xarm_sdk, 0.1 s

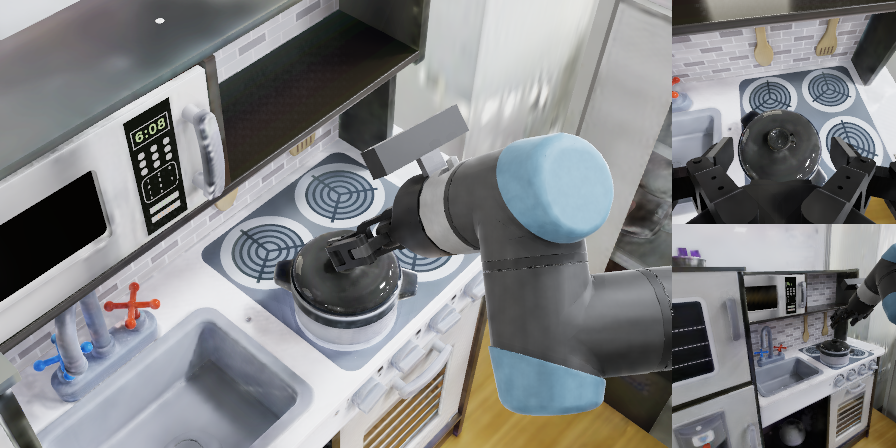R 522 -194 162, 65 -15 -74, -23 -97 -1, 85. Camera 197 260 782, 43 -52 -74, -77 -63 0
arm.set_servo_cartesian([521.8, -194.2, 161.9, -179.4, -42.1, -13.5])
arm.set_gripper_position(847)

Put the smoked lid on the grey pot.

finish()
